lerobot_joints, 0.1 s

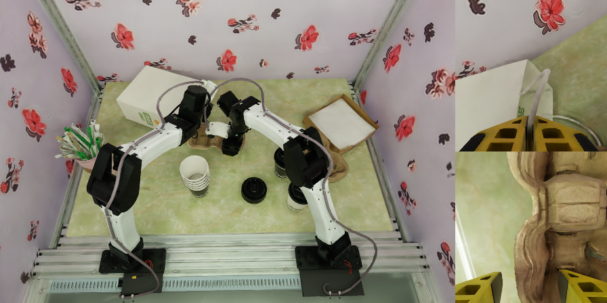R joints 35 131 113 -60 -9 -45, 387 -1 68, 6 25 -97, 99 -17 2, 42. L joints -30 106 77 1 -22 19, 504 100 201, 89 -6 -45, -28 -84 -46, 3. Camera -168 8 965, 51 0 -86, -2 -100 0
{"right_j1.pos": 35.2, "right_j2.pos": 131.3, "right_j3.pos": 112.8, "right_j4.pos": -60.4, "right_j5.pos": -9.4, "right_j6.pos": -44.8, "right_grip.pos": 46, "left_j1.pos": -29.6, "left_j2.pos": 106.0, "left_j3.pos": 76.9, "left_j4.pos": 1.0, "left_j5.pos": -22.3, "left_j6.pos": 18.9, "left_grip.pos": 3}

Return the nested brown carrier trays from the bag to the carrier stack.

{"right_j1.pos": 35.2, "right_j2.pos": 134.0, "right_j3.pos": 112.7, "right_j4.pos": -60.2, "right_j5.pos": -9.5, "right_j6.pos": -45.2, "right_grip.pos": 45, "left_j1.pos": -29.6, "left_j2.pos": 106.0, "left_j3.pos": 76.9, "left_j4.pos": 1.0, "left_j5.pos": -22.3, "left_j6.pos": 18.9, "left_grip.pos": 0}
